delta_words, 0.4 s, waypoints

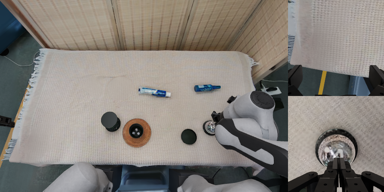R 367 781 160, 1 100 -3, 79 -3 -62, 1. L -562 593 114, 0 100 0, 99 0 14, 85. Camera 876, -1 93 37, 100 1 0

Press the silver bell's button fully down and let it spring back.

R right 1 up 66 near 1 tipaway 2 cw 1 open 52 L right 0 close 1
